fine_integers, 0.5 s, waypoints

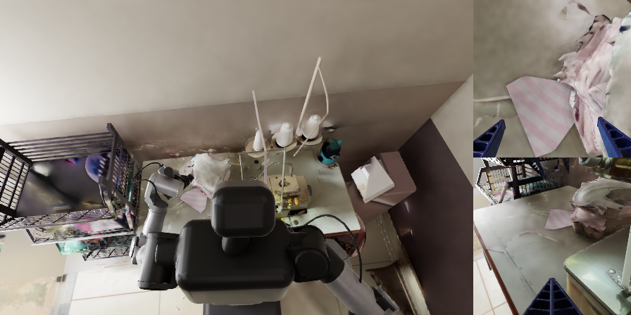R 155 -123 142, 47 86 -20, 87 -48 -4, 0. L 374 243 144, 42 -1 -91, 54 -80 26, 85. Camera -144 -13 1303, 50 -1 -87, -4 -100 -2
15473,-12251,14180,-17532,-9976,-14043,0,37413,24268,14350,27806,9288,5984,8471

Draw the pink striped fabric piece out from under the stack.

15731,-780,12573,-15899,-11455,-13336,0,34595,23413,10862,28676,12935,2070,7746
